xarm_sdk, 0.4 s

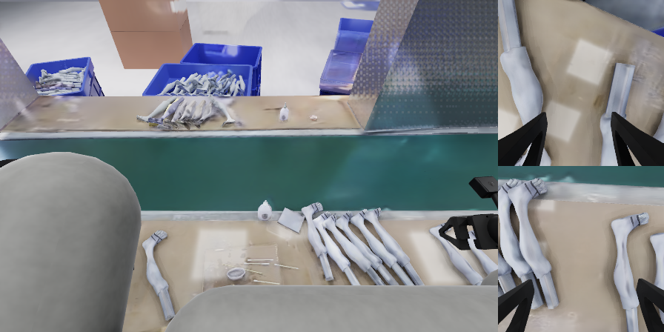R 351 -432 160, 47 3 -88, 7 -100 1, 88. L 294 373 80, -30 -12 -94, -38 92 0, 54. Base. Camera 64 61 676, 69 0 -72, 0 -100 0
right.set_servo_cartesian([350.8, -431.9, 160.2, 179.5, -27.8, 4.2])
right.set_gripper_position(835)
left.set_servo_cartesian([293.9, 373.0, 80.4, 179.9, -19.1, -157.5])
left.set_gripper_position(513)
base.move(0.0, 0.0, 0.0)

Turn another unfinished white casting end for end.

right.set_servo_cartesian([350.9, -431.8, 160.2, 179.5, -27.9, 4.3])
right.set_gripper_position(845)
left.set_servo_cartesian([306.4, 317.3, 82.3, 180.5, -23.6, -151.3])
left.set_gripper_position(517)
